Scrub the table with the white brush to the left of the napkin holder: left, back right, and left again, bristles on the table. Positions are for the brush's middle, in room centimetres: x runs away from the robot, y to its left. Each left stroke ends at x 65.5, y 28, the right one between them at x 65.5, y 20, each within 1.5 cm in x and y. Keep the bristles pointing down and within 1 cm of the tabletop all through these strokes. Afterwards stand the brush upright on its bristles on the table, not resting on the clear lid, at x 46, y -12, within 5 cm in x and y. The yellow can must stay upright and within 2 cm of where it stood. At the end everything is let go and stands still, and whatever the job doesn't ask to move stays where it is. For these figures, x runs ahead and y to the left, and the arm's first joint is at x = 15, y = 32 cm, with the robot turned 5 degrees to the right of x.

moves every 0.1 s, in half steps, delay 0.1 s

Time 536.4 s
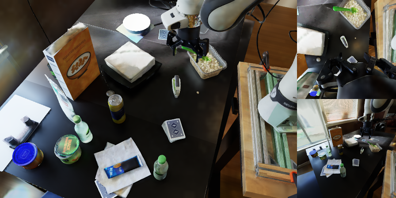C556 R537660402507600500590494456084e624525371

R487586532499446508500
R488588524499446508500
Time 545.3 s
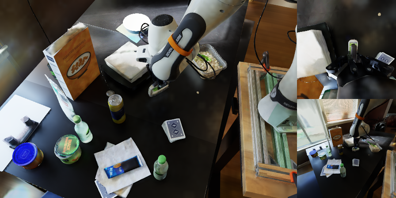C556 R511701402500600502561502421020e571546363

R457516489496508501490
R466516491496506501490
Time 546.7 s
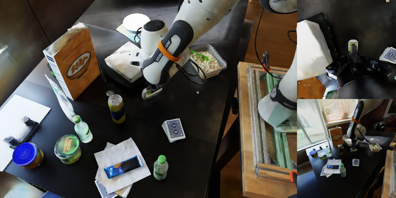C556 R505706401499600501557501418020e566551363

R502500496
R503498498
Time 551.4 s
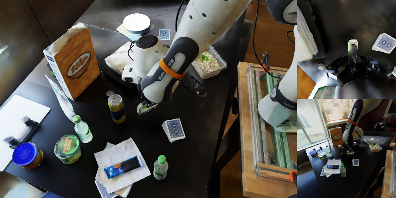C556 R500706381500600499558499419019e566552356

R513480510
R520456523
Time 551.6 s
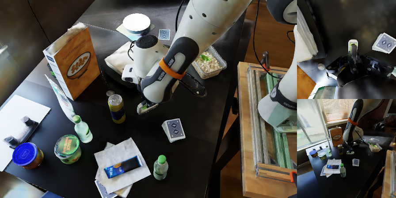C556 R500706381500600499558499419019e566552356

R538426554
R553398578
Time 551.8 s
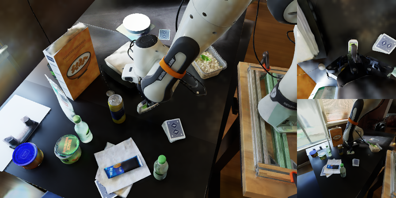C556 R500705383501600500558500419019e567551356

R569384599
R581382605
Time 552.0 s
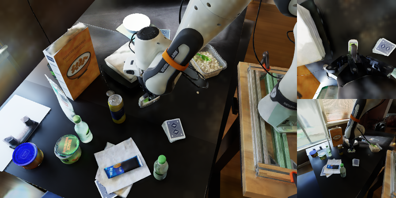C556 R502700390501600502558501419019e570547358

R581400595495502504490
R574420582495500504490
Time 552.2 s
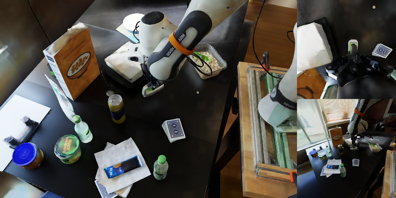C556 R507693399502600503557501418019e576543361

R568434571494500502490
R550454547494498502490
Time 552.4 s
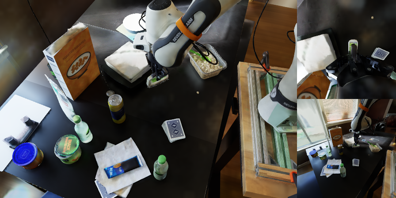C556 R511687406501600502555501417019e581539364

R546458548494498502490
R546460555
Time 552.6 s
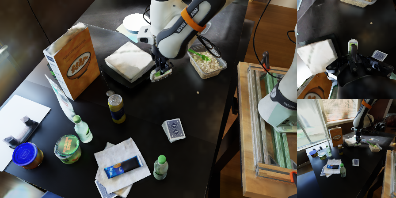C556 R515685410501600502555501416019e584537366

R553456568
R545462554
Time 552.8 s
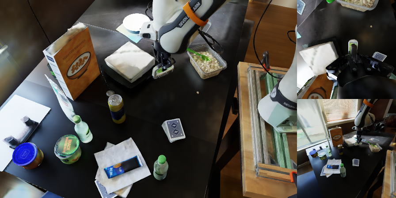C556 R517683414502600502555500416019e586536368

R546460555495498504490
R546462558
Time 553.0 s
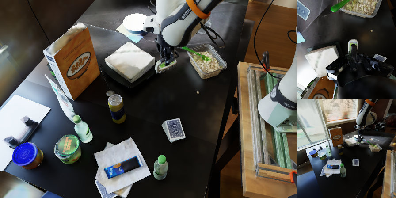C556 R520681420502600502554500416020e588535370

R550460567
R542466553
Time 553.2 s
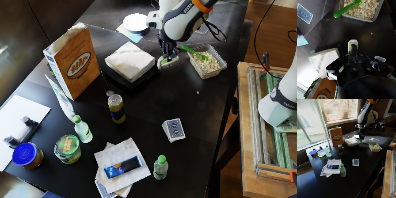C556 R523679424502600501554500416020e589534371

R545466557498498504490
R544468559
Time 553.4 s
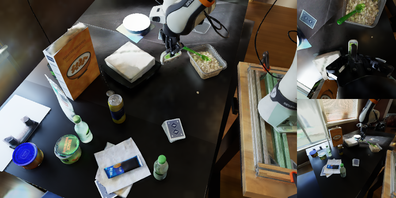C556 R526678430502600501553500416020e591534373

R549468569498498504490
R541472555495498504490
